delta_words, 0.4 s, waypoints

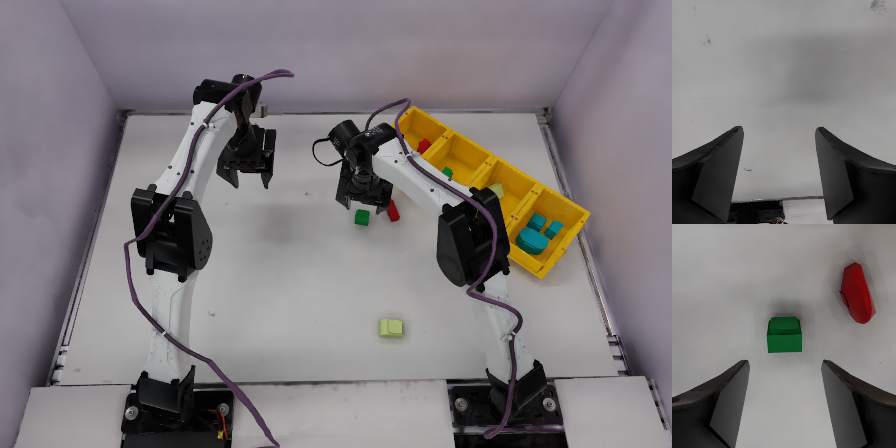R 69 881 568, 8 94 32, 98 -2 -20, 58. L -173 818 586, 4 98 19, 100 -4 -4, 60. Camera 952, 1 86 51, 100 -1 0

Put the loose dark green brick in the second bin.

R left 1 down 53 away 3 tipnear 2 ccw 2 open 1 L right 0 open 1
